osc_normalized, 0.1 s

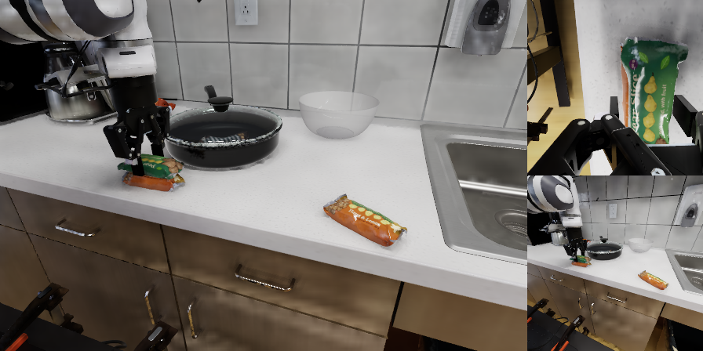R 436 45 41, 0 0 -100, 100 -2 0, 55. Camera 9 -336 293, 83 30 -47, 33 -94 -2

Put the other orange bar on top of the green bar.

[0.000, 0.001, 0.042, 0.000, 0.000, 0.000, -0.23]
